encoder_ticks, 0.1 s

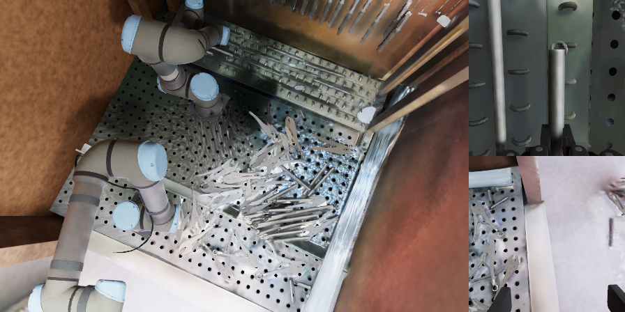R joints 25 -114 102 -89 -65 -63, 375 -535 554, 48 0 -88, 0 -100 0, 87. L joints 192 -96 146 -133 -88 97, -197 553 144, 2 -14 -99, 9 -99 14, 14. Camera 380 -106 1586, -9 17 -98, 88 48 0
2332,750,3204,1036,1310,1331,87,4238,952,3706,539,1047,3151,14

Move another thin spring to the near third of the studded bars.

2332,750,3204,1036,1310,1331,87,4284,994,3700,501,1053,3196,0
